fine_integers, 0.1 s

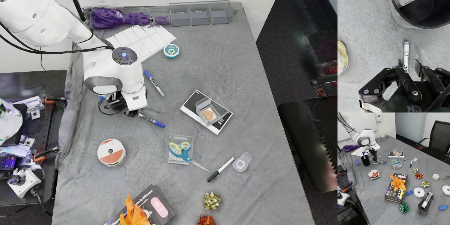R 516 34 43, 0 0 -100, 55 84 0, 32. Camera 609 -408 894, 3 45 -89, 100 -7 0
51631,3427,4299,-8930,-30101,63,3172

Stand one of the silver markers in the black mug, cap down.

51797,3296,2278,-8895,-30105,51,3186
